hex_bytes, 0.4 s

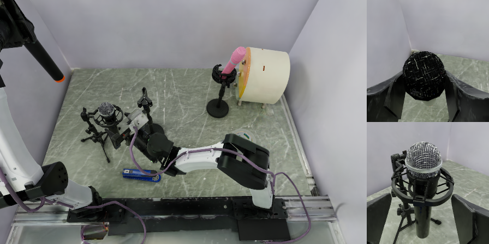R -212 620 373, -76 -21 62, 63 3 78, 84. L -396 320 466, -21 17 96, 98 0 21, 50. Camera 855, 2 85 52, 100 -2 0

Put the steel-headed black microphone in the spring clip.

7F28018047FB7F67ED04D8048007FD800809801EAB
